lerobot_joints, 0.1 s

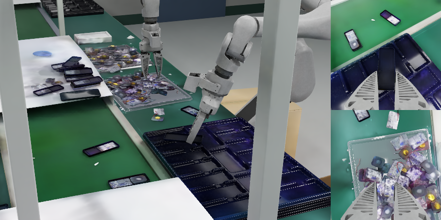R joints 53 -64 -149 -118 38 -40 42, 421 -295 75, 1 8 -100, 99 -10 1, 49. L joints 24 82 50 -108 -67 65 -19, 517 363 99, 32 -20 -93, -53 -85 0, 50. Camera 1126 1698 837, -33 -85 -40, -93 36 0
{"right_j1.pos": 53.4, "right_j2.pos": -64.2, "right_j3.pos": -148.6, "right_j4.pos": -118.5, "right_j5.pos": 38.2, "right_j6.pos": -40.2, "right_j7.pos": 41.8, "right_grip.pos": 41, "left_j1.pos": 23.7, "left_j2.pos": 81.9, "left_j3.pos": 50.1, "left_j4.pos": -108.1, "left_j5.pos": -66.6, "left_j6.pos": 65.1, "left_j7.pos": -18.7, "left_grip.pos": 41}

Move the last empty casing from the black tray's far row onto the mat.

{"right_j1.pos": 55.2, "right_j2.pos": -67.4, "right_j3.pos": -150.8, "right_j4.pos": -114.0, "right_j5.pos": 35.8, "right_j6.pos": -37.0, "right_j7.pos": 44.5, "right_grip.pos": 41, "left_j1.pos": 23.6, "left_j2.pos": 80.3, "left_j3.pos": 50.1, "left_j4.pos": -112.1, "left_j5.pos": -67.0, "left_j6.pos": 66.8, "left_j7.pos": -16.6, "left_grip.pos": 30}
